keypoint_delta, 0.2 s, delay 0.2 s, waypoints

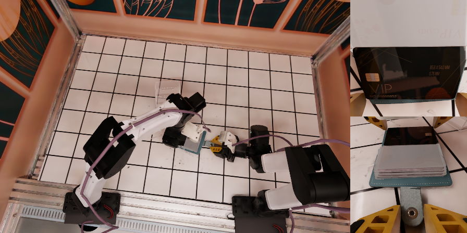R 160 852 204, -85 44 28, 32 3 95, 20. L 9 840 257, -5 100 1, -34 -1 -94, 84. Camera 868, 1 93 36, 100 -1 0

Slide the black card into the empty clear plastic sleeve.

R500500500501500504498500496 L502500501501499502499500493
